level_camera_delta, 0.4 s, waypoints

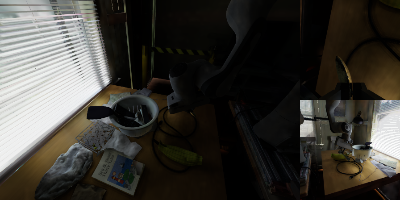R 219 449 463, 40 90 16, -91 40 -2, 4. Camera 607, 1 63 77, 100 -1 0

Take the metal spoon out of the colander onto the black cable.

R490567503501500501496
